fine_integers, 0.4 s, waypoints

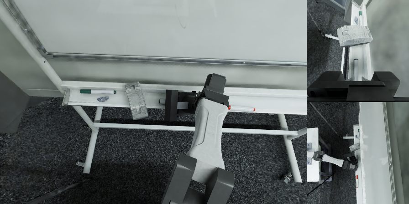R 572 -126 43, 45 58 -68, 85 -5 53, 27. Camera 240 -28 695, 45 -1 -89, 0 -100 1
57166,-12582,4258,-18699,-21321,-12437,2670

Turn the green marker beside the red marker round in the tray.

57083,-12502,3027,-18702,-21222,-12346,2663
